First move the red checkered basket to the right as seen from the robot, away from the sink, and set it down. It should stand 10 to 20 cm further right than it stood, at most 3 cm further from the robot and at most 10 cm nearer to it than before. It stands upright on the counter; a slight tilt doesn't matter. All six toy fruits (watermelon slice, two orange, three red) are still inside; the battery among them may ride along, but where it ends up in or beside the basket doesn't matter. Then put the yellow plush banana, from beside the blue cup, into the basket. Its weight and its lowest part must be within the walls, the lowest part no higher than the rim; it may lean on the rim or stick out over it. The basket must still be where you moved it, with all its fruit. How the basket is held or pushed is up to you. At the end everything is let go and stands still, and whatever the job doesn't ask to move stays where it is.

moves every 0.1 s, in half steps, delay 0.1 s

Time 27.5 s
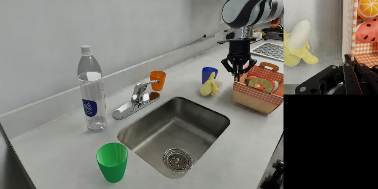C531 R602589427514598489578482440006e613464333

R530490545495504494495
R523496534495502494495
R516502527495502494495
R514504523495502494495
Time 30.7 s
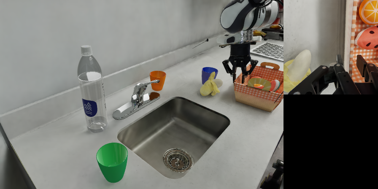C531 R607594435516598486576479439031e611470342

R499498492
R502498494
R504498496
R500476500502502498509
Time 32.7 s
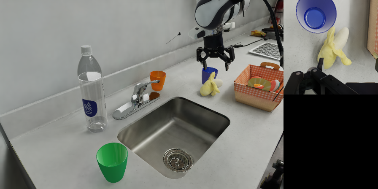C531 R582585440530595504578478442088e601470337

R474512522512500499500
R476512520510500499500
R482510519510500499500
R486508519508500501500
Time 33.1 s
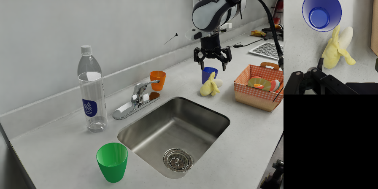C531 R579585441531595506578478442088e600471337

R490508519508502501500
R491508517508502501500
R493508517508502501500
R493508517508502501500
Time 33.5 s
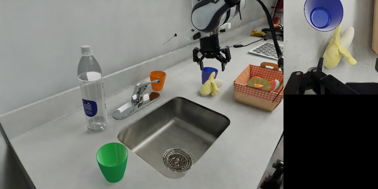C531 R579585441531595507578479442088e600471337

R493508513
R493506507
R496502504
hold
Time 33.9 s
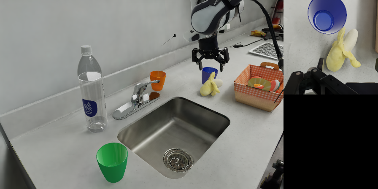C531 R578586443531595509578480441088e599472338

hold
hold
hold
hold
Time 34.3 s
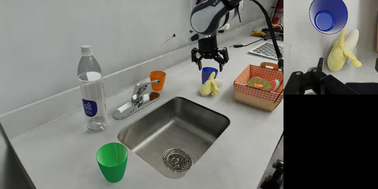C531 R578586443531595509578481440088e599472338

hold
hold
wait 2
R500526496502498504500
R500552494504496506500
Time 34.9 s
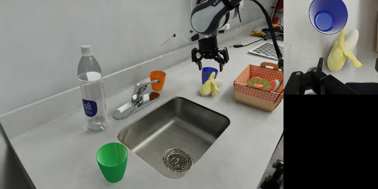C531 R578586444530595510578481440088e599472338

R510580497502498506500
R522598496
R524590498
R524582500
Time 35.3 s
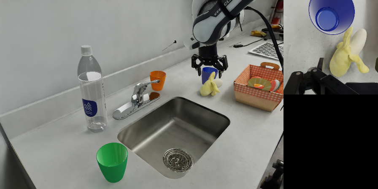C531 R580598444528595511579483441088e599475341

R520574502
R514558501
R510544499
R506528498
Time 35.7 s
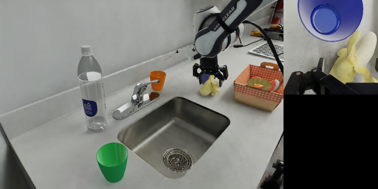C531 R582607445528595511579483441088e598479345

R504516498
R502510498
R502508498
R502508498500500500460
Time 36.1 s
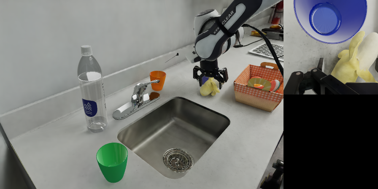C531 R583608445528595511579483441088e598480345

R502508496500500500460
R502508496500500500460
R502506498500500500460
R502504498500500500460
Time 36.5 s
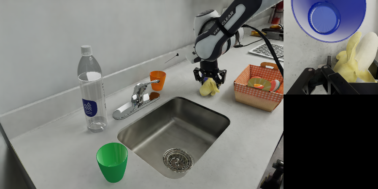C531 R583609445528595511579483441056e598480346

R502502498500500500460
R502502496500500500460
R502502496500500500460
R504502496500500500460
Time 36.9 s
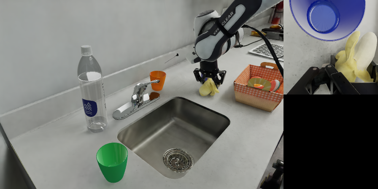C531 R582609445528595511579484441053e598480346

R504502496
R504500496
R504500496
R502500496
R502478494
R503458492
R503424488
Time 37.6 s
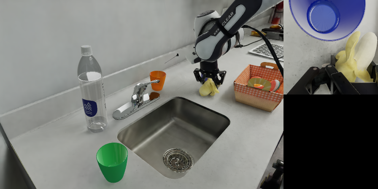C531 R583609445528595511579484441053e598479345

R501392486
R502366480
R500354476
R500358472
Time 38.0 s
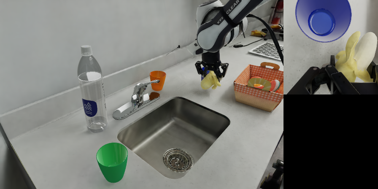C531 R583595445527595512578485440053e601474341

R498368472496496498490
R498408474496496498490
R500442478494494498490
R499470482494494498490
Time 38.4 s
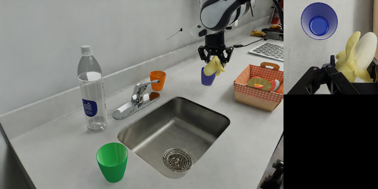C531 R583581443527596512578486439053e604468335

R499484486494494496490
R499484488496494496490
R497482492496494498490
R496482494
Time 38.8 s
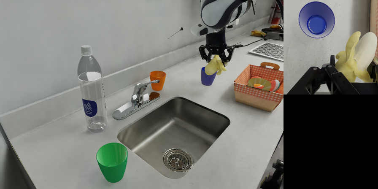C531 R583581442528595511578484440053e605467334

R496484496
R498488498
R498494500
hold
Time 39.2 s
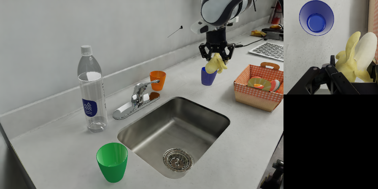C531 R583578441528595511579484441053e605466333

hold
R500504502
R500504502
R500504502
R500504502
R500504502
R500504502
R500504502
R526504504
R554502506500500498490
R582502507500500496490
R600500508
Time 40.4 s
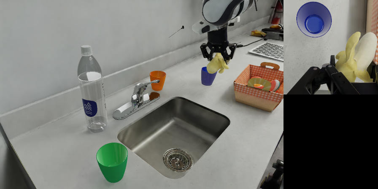C531 R588579442529595510579482441053e607466334

R604496506504498496490
R602492506506496498490
R598490502506496498490
R596490500506496498490
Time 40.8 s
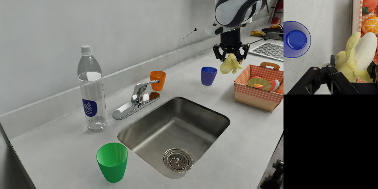C531 R603580443532594509578479441053e610465334

R596490500506496498490
R596490502506496498490
R596492502506494500490
R596494502506494500490
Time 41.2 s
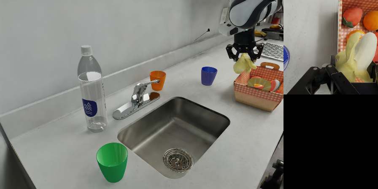C531 R618579444534594510578478441053e614463334

R596498502506494498490
R594500502506496498490
R586518505506496498490
R576530506506496500490
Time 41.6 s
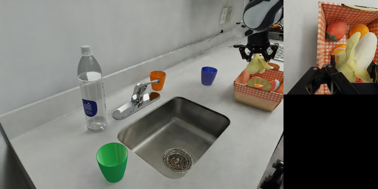C531 R632580445535593511578477441052e617463334

R552530506506496500490
R535538509504496500490
R523542512504496500490
R517544515504496500490
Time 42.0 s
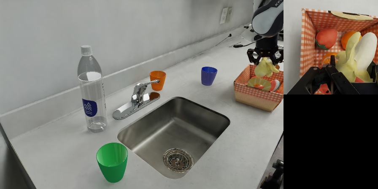C531 R639585444535593511578477442052e619464336

R515538515506496500490
R513534515506496500490
R511528513
R509524513
